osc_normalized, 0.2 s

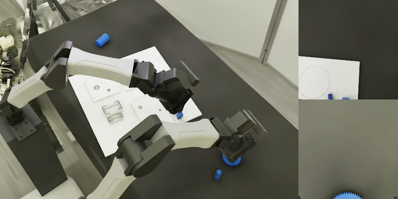R 496 -349 28, 57 -12 -81, -20 -98 1, 29. L 448 -121 85, 65 -11 -75, -14 -99 2, 27. Camera -62 -598 1098, 37 45 -81, 78 -63 0

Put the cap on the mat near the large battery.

[0.000, 0.000, 0.000, 0.000, 0.000, 0.000, 1.00, 0.025, -0.002, -0.049, -0.003, 0.014, -0.005, 0.26]
